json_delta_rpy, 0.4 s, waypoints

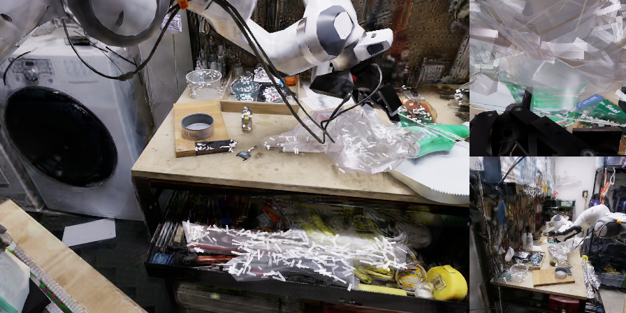R 761 -424 68, 18 -55 -82, 64 70 -33, 88. Camera 23 -521 451, 64 48 -60, 59 -81 -2

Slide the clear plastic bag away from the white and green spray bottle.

{"arm": {"position": {"x": -35.2, "y": 12.3, "z": 6.6}, "rotation": {"roll": -0.5, "pitch": 1.1, "yaw": -11.5}}}
